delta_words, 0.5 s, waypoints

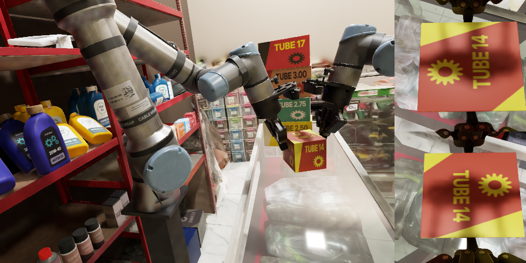R 344 282 686, -32 95 0, 0 0 100, 0. L 226 285 684, 31 95 0, 1 0 -100, 0. Camera 405, -4 28 96, 99 15 0

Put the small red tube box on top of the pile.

R right 10 up 142 away 54 cw 4 L right 15 up 144 away 63 cw 5 tipright 1 open 1
